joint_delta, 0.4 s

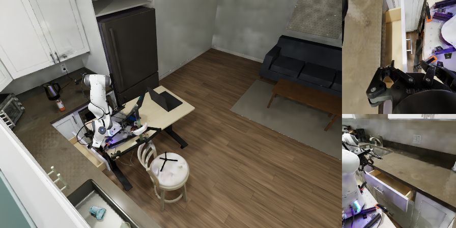R joints 24 -17 37 -166 -23 134 -17, 215 177 23, 24 -46 -85, -97 -14 -20, 88. Camera 423 1527 1480, -49 -55 -67, -74 67 0

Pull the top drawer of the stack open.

done
